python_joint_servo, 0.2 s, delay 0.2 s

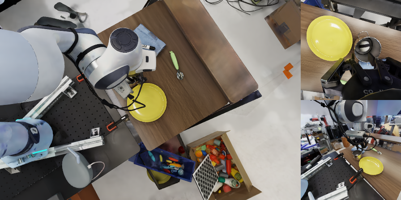R joints -19 16 18 -141 -10 155 -7, 476 11 115, -3 2 -100, -25 97 2, 44. Camera 429 -213 906, 7 12 -99, 86 -52 0
arm.servo_j([-0.326, 0.280, 0.316, -2.454, -0.167, 2.704, -0.123])
arm.gripper.move(0.044)

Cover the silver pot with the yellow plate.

arm.servo_j([-0.512, 0.376, 0.366, -2.220, -0.045, 2.420, -0.600])
arm.gripper.move(0.038)
